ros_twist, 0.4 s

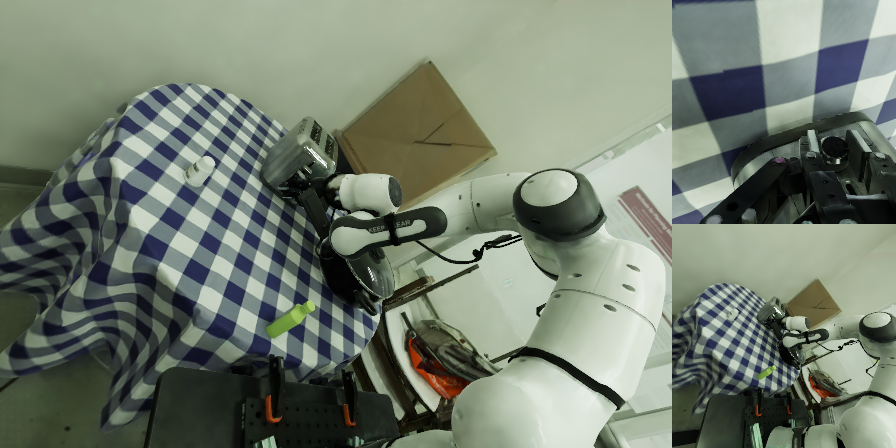R 684 43 45, 52 24 -82, 24 89 40, 26. Camera 5 494 516, 63 -63 -45, -15 -67 73

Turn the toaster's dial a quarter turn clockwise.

twist: {linear: {x: 0.000, y: 0.002, z: 0.000}, angular: {x: -0.01, y: 0.00, z: 0.00}}
gripper: {position: 0.006}
